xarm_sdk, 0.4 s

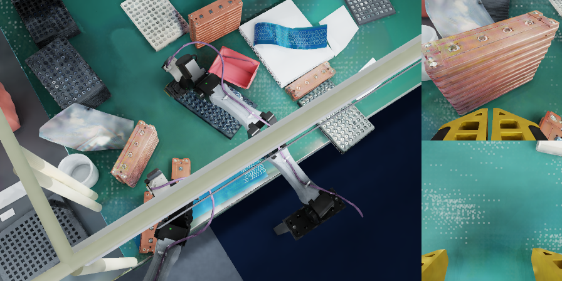R 662 -152 41, 65 25 -72, 36 -93 0, 65. L 354 95 157, 90 9 -42, 9 -100 -2, 0. Camera 58 72 1349, 25 -16 -96, -53 -85 0
right.set_servo_cartesian([662.3, -152.4, 41.3, -179.7, -43.9, 20.9])
right.set_gripper_position(597)
left.set_servo_cartesian([353.9, 95.2, 156.7, -177.7, -65.2, 2.8])
left.set_gripper_position(0)

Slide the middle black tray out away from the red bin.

right.set_servo_cartesian([659.1, -153.1, 8.4, -179.4, -40.9, 20.2])
right.set_gripper_position(605)
left.set_servo_cartesian([353.9, 95.2, 156.7, -177.5, -65.2, 2.7])
